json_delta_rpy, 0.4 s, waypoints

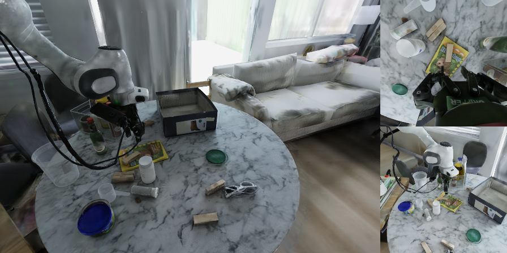R 569 -15 103, 3 1 -100, 0 100 1, 57. Camera 216 -545 561, 67 48 -56, 58 -82 0

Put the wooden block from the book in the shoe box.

{"arm": {"position": {"x": -26.3, "y": -2.0, "z": -9.3}, "rotation": {"roll": -0.5, "pitch": 0.9, "yaw": -4.5}, "grip": 0.64}}
